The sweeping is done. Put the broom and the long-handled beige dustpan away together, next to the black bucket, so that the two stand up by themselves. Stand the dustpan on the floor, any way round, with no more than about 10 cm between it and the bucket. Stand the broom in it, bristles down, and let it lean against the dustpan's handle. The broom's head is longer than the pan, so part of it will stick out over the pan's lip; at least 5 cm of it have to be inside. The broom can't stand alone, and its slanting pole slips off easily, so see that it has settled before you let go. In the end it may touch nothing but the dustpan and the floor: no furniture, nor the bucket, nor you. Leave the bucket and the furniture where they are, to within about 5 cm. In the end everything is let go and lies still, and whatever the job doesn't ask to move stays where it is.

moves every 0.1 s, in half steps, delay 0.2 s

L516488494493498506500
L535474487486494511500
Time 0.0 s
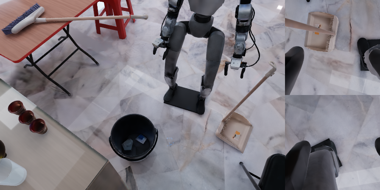C558 R519743474471590466429504570070e539658501 L624740426501590455409519537070e620654465

L558440480474488523500
L571406465462484529500
L566380458459482532500
L560368453459482532500
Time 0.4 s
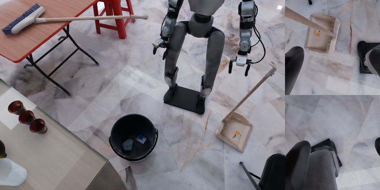C558 R519743474471590466429504570070e539658501 L632735428496586450406514532070e626654472

L553358448461482531500
L557358449465482528500
L553354452466482526500
L551352451468482525500
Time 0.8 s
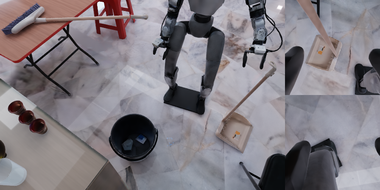C558 R519743474471590466429504570070e539658501 L643714423488573432402503520070e636648486

L542374458473486520500
L535396463477488516500
L524436478485492508500
L518462489492496503500
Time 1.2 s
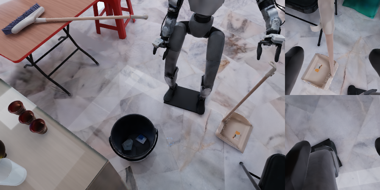C558 R519743474471590466429504570070e539658501 L650693416485560421401491512070e641643491

L514478493
L513482495
L515484496495498496500
L513484495495498496500
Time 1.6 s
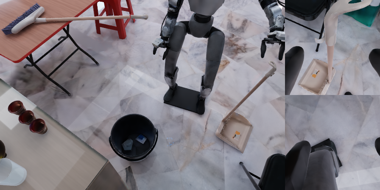C558 R519743474471590466429504570070e539658501 L651689414484557419401488511070e641642491

L511488496
L506492496
L504496500
hold
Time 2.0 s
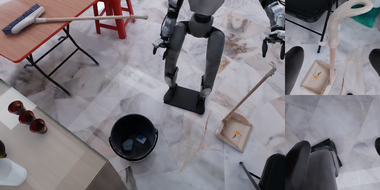C558 R519743474471590466429504570070e539658501 L652687414486556418401489510070e642642491

hold
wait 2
L499506488
L497514479
L497528463
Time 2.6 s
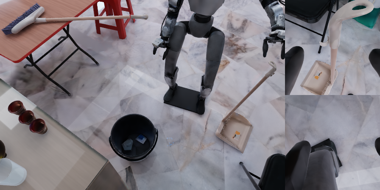C558 R519743474471590466429504570070e539658501 L652687414486555418401490510070e642642491

L494542455503504499500
L494550451505504498500
L492554455505504498500
L494548466507502499500
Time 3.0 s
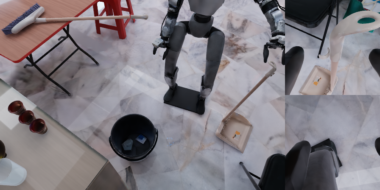C558 R519743474471590466429504570070e539658501 L652690405485553417401489510070e641645483

L494538475505502498500
L495524491505502498460
L494516499505504498460
L493508501504504497460
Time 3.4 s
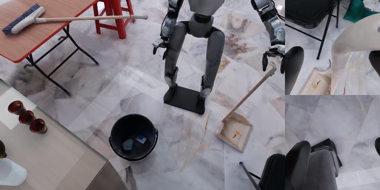C558 R519743474471590466429504570070e539658501 L651696398486554417401489510063e639647473

L494506499503504499462
L495504497501502498474
L494504499503502499479
L494504499503502499479
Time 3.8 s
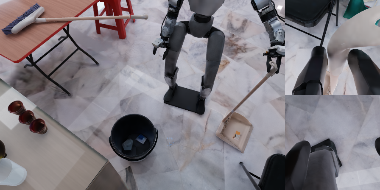C558 R519743474471590466429504570070e539658501 L651697399485555418401489511022e638647472

L496504500502502501479
L497504501
L499504502
L497504501
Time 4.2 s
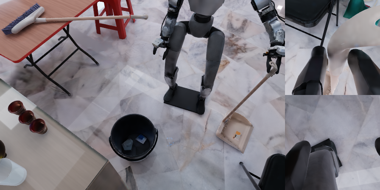C558 R519743474471590466429504570070e539658501 L650697398485555418401490511022e638647472

L497504501
L496504503
L498502504
hold
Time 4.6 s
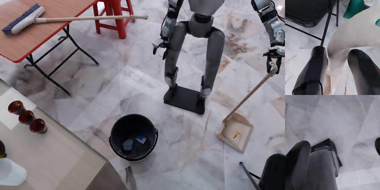C558 R519743474471590466429504570070e539658501 L651697398485555418401490511022e638647472

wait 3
L499492502
L497482501
L499462497
L502444492
L501438487493498501490
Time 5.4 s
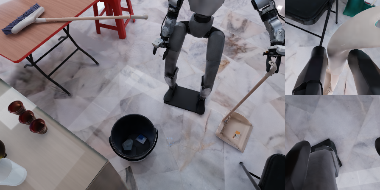C558 R519743474471590466429504570070e539658501 L650697399484557419401490512022e639647473

L504436478487498499490
L506444472484498497490
L511452472485500495490
L512460475486500496490
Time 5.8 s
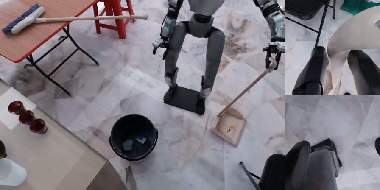C558 R519743474471590466429504570070e539658501 L649693402483561423402487511022e641645478

L512468479488498497490
L510472483488498497490
L509470480488498497490
L508472482488500497490
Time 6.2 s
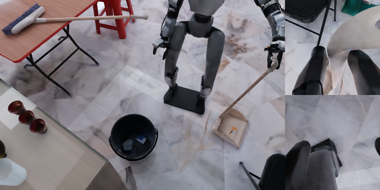C558 R519743474471590466429504570070e539658501 L649691401484560422401488511022e642645478

L505480485490500498490
L503490493
hold
L501504503
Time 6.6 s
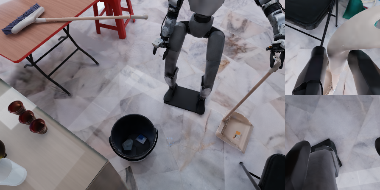C558 R519743474471590466429504570070e539658501 L650688399485556418401490511022e642644478

L501504503
hold
hold
hold
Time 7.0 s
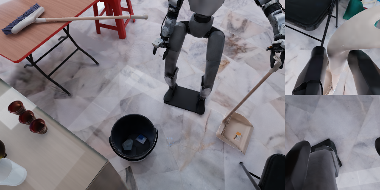C558 R519743474471590466429504570070e539658501 L650688399485556418401490511022e642644478

hold
L480500500500506500490
L462500502500514500490
L428500504501526498490
L402502507501534498490
L372504513503542499490
L354504516503548499490
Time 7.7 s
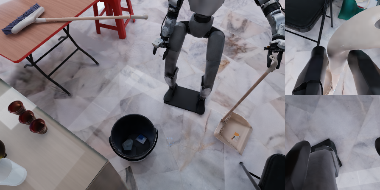C558 R519743474471590466429504570070e539658501 L644687399478556420402491520022e642644478

L343502520501552498490
L339500524499552497490
L340496527496552498490
L340492527495552497490
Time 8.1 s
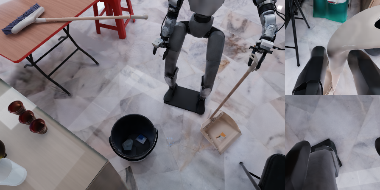C558 R519743474471590466429504570070e539658501 L620687401458557430412491546022e641645478

L340492531495554497490
L343492535495552497490
L344500546499550497490
L345504554501548498490
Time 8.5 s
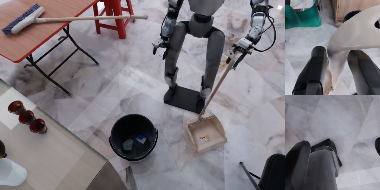C558 R519743474471590466429504570070e539658501 L597686405441556442427494568022e638647475

L350510562505546498490
L350516571507546499490
L354516576507544499490
L356518581507544499490
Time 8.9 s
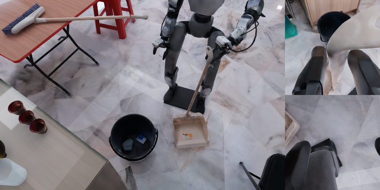C558 R519743474471590466429504570070e539658501 L568686413426557463452494587022e630651467

L373512573504540497490
L389510568503536499490
L415506555501528498490
L432504546500522500490
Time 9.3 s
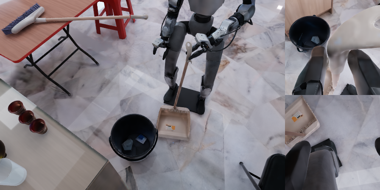C558 R519743474471590466429504570070e539658501 L548688423420557481471491595022e620653461

L455498530497514501490
L471494520497510501490
L479488512496508503490
L478486510496506503490
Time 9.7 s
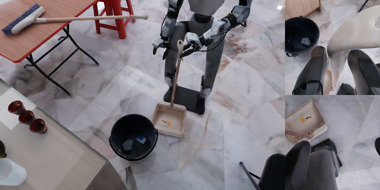C558 R519743474471590466429504570070e539658501 L538691430420559491481490598022e613654459

L480486510498506504490
L480488510498506504490
L484488510498504504490
L488492508
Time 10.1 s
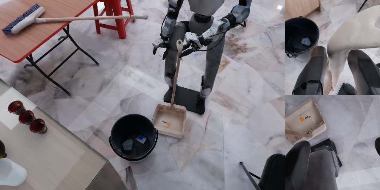C558 R519743474471590466429504570070e539658501 L537690430420560491483491598022e613653459

L494494504
L497498501
hold
hold
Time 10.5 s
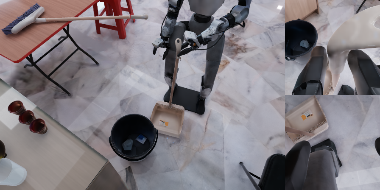C558 R519743474471590466429504570070e539658501 L536689431419559492484491598022e612654459

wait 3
L500504500
L500510500
L500520500501502503490
L500528500
L500534500
L502534501
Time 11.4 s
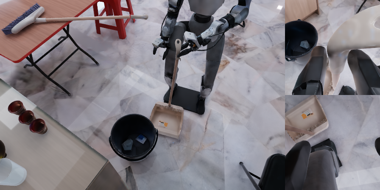C558 R519743474471590466429504570070e539658501 L535690431419558492485491598022e612654459

L502528501
L502522501
L500512500
L500506500
